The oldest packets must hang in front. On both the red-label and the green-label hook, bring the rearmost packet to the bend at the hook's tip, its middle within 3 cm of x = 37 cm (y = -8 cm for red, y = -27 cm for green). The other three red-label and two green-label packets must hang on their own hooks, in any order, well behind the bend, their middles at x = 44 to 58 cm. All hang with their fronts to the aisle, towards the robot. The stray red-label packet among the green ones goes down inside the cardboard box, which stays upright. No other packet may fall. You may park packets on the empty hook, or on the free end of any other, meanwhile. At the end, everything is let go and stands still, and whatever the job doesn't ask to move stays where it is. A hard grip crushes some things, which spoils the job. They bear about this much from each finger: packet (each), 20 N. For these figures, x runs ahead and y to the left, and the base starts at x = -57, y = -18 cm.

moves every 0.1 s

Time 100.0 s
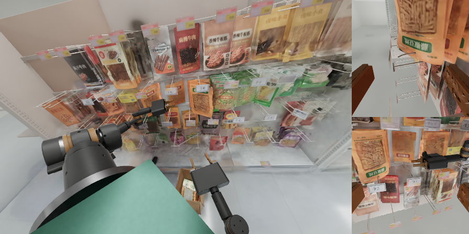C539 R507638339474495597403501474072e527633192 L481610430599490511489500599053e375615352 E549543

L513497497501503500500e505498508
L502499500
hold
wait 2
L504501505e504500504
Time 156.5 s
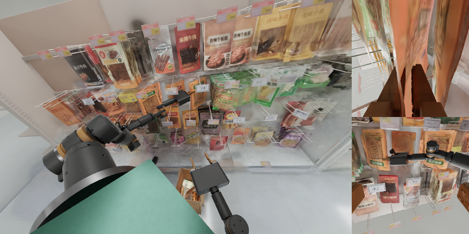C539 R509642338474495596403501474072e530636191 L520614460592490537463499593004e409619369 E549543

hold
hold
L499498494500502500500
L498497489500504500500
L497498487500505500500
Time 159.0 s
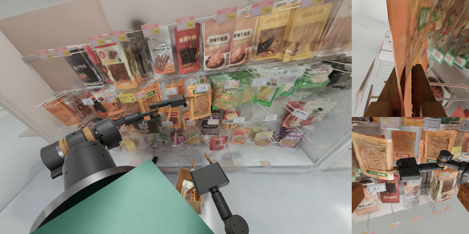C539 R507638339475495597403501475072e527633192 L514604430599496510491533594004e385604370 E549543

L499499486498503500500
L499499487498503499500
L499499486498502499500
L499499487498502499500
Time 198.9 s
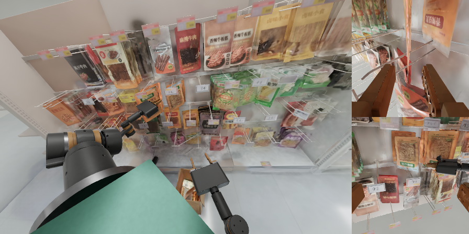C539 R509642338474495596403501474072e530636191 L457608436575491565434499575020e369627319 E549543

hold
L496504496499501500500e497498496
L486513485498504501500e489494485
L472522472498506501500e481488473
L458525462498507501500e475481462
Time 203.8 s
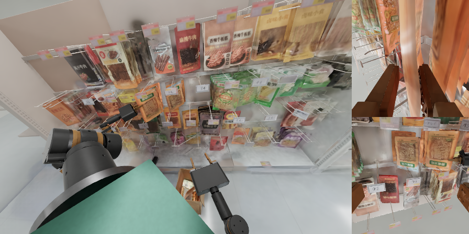C539 R509642338474495596403501474072e530636191 L420614436585491551448499586014e356611322 E549543

L503500501
L503500501
L502499500
L502499500
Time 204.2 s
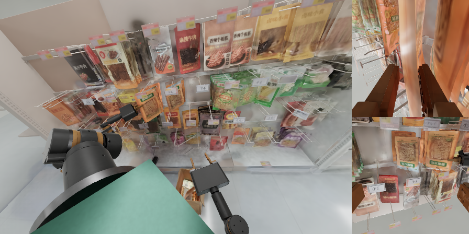C539 R509642338474495596403501474072e530636191 L421613437585491551448499586014e356612323 E549543

L502500501
L502500501
L503499500
L503499500
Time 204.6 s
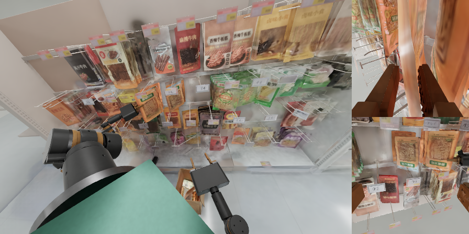C539 R509642338474495596403501474072e530636191 L422613437585491551448499586014e356612323 E549543

hold
L501500500500500500491
L501500500500500500491
hold
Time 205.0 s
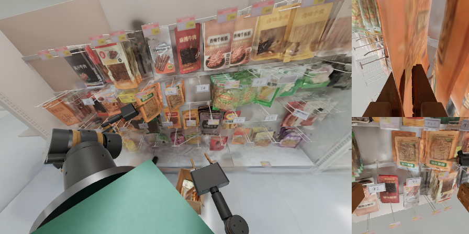C539 R509642338474495596403501474072e530636191 L423613437585491551449499586005e356612323 E549543

hold
hold
hold
L500500500500500500506
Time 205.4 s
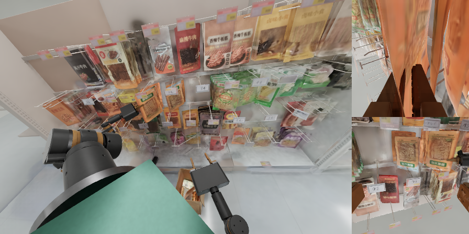C539 R509642338474495596403501474072e530636191 L423613437585491551448499586005e356612323 E549543

hold
hold
hold
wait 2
L498496496495505500500
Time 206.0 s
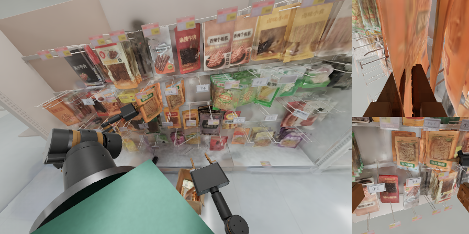C539 R509642338474495596403501474072e530636191 L423613436586491550450501586005e356611324 E549543

L496493493491510500500
L496496492491511500500
L497497492491511500500
L496498494491510500500
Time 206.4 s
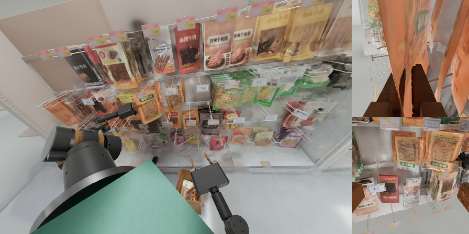C539 R507638339475495597403501475072e527633192 L419608435593496538463512592005e350599331 E549543

L496498495492510499500
L497498496494512499500
L497499498494513498500
L498499500494512498500
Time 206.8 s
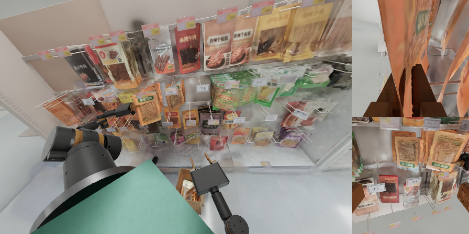C539 R509642338474495596403501474072e530636191 L419611431598497519483524596004e355596342 E549543

L498499499494512498500
L499499499494512497500
L499499500494512496500
L499499502495513496500
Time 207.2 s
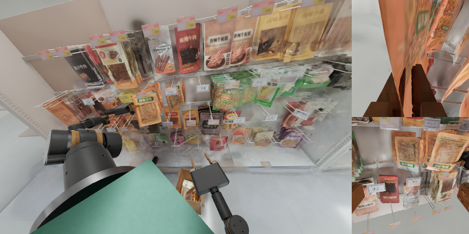C539 R509642338474495596403501474072e530636191 L418610430600493503500532595004e362592356 E549543

L500499503497513496500
L502496501498507498500
L505489500
L498496491498500500500
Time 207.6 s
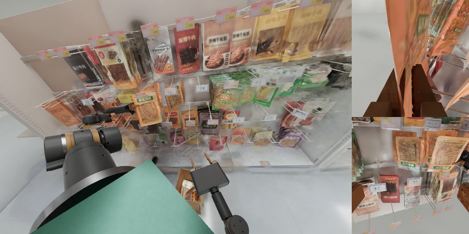C539 R507638339475495597403501475072e527633192 L416605430599489491513536593005e369587368 E549543

L497498491
L497497490
L498496489
L497499489
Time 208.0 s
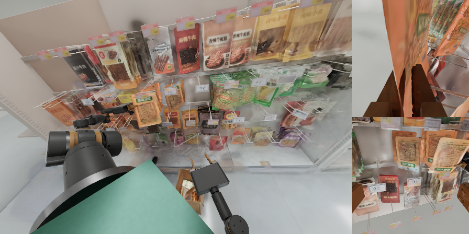C539 R507638339475495597403501475072e527633192 L416604426599489491513536592005e363587362 E549543

L498499489
L499504493
L498508496
L499508497
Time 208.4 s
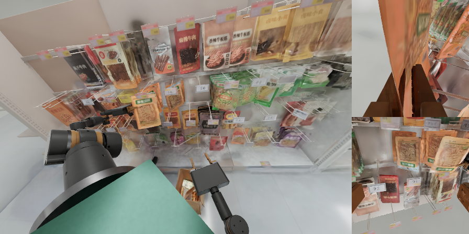C539 R507638339475495597403501475072e527633192 L416606424599490491513537592005e361588359 E549543

L500508497
L500509496
L501512495
L501513495
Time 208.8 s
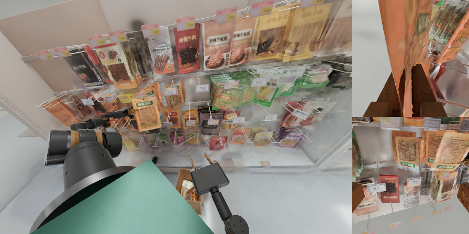C539 R507638339475495597403501475072e527633192 L416610422599490491513537592005e361589358 E549543

L501512495
L501512494
L501511494
L501509496
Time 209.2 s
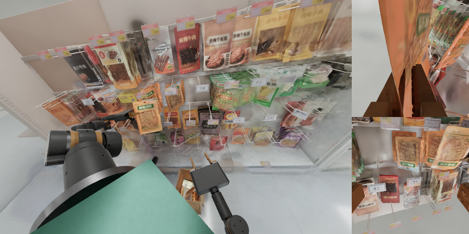C539 R507638339475495597403501475072e527633192 L416615419599489490513537592005e361592357 E549543

L501504494
L502501492
L502501491
L501501492
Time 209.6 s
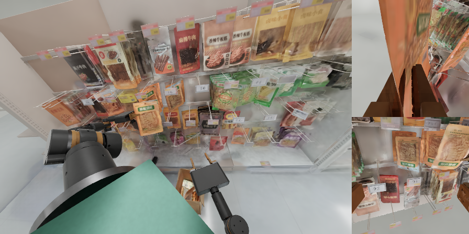C539 R507638339475495597403501475072e527633192 L418616416599489490513536592005e359592354 E549543

L501501493
L501501493
L501501494
L501500495
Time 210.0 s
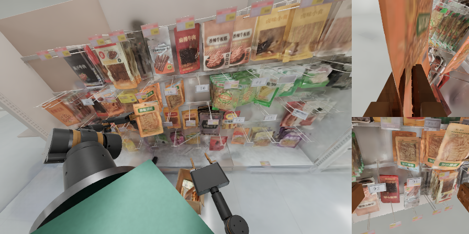C539 R507638339475495597403501475072e527633192 L418616414599489490513536592005e357592351 E549543

L501500495
L501500496
L500500496
L500500496
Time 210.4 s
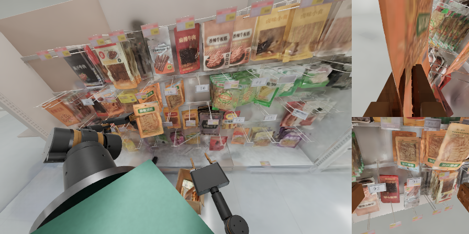C539 R507638339475495597403501475072e527633192 L419616412599489490513536592005e355593349 E549543

L501501497
L500500497
L500500497
L500500497
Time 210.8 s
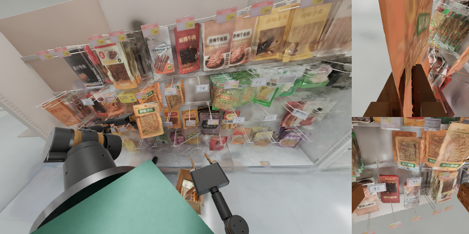C539 R507638339475495597403501475072e527633192 L419616411599489490513536592005e355593347 E549543

L501500498
L501500498
L500500497
L500500497
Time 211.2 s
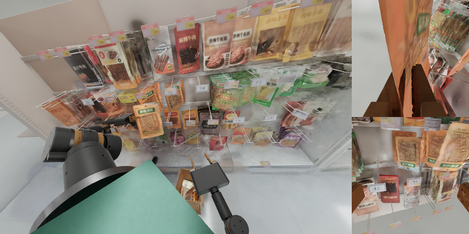C539 R507638339475495597403501475072e527633192 L419616410599489490513536592005e354593346 E549543

L500500498
L500500498
L501501497
L501500498
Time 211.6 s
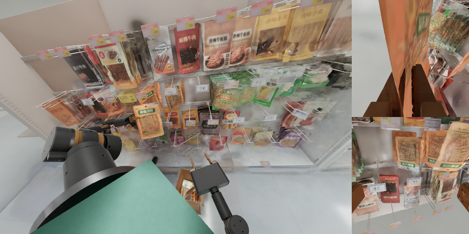C539 R507638339475495597403501475072e527633192 L420617409599489490513536592005e354593345 E549543

L500500499
hold
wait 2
L503502501e501501501
L516507505499499500500e504505503
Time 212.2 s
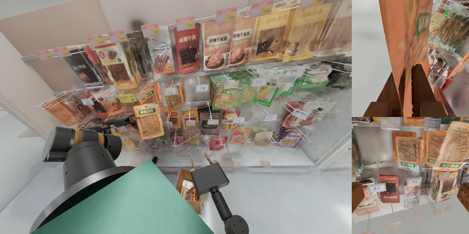C539 R507638339475495597403501475072e527633192 L420617409599489491513537592005e353593345 E549543

L532512509498499500500e509510506
L548515512498499500500e514515510
L562515514498499499500e519518513
L573513512498500499500e523519516
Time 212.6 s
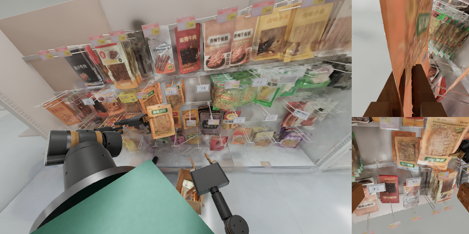C539 R509642338474495596403501474072e530636191 L446629413599490494510540591005e363603349 E549543

L583507510e527519519
L588499507e529517520
L589492504e531515521
L585487499501501500500e531511521
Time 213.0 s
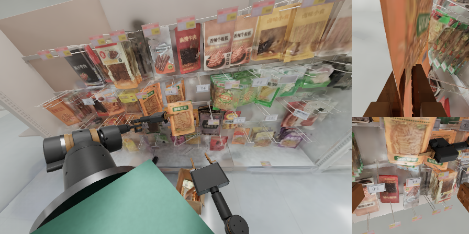C539 R509642338474495597403501474072e530636191 L483629416599491494510540591005e375610357 E549543

L580480495e530508521
L569477492502502499500e528505519
L557476492503502499500e525503517
L542479493503501499500e519501513
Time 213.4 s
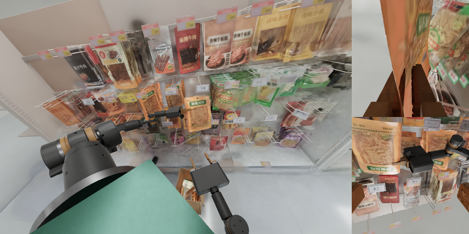C539 R507638339475495597403501475072e527633192 L508617415599491491511538592005e383609366 E549543

L524486495e511500508
L509494497e505500503
L502499500
hold
